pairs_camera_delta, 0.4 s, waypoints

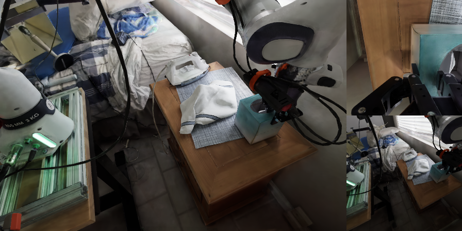R 317 8 546, 12 64 76, -31 -70 64, 25. Camera 531, -12 -65 -75

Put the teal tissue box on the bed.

position x=-4 y=-23 z=-26 rotation rx=+0.3 ry=+0.0 rz=+0.7 grip=-1
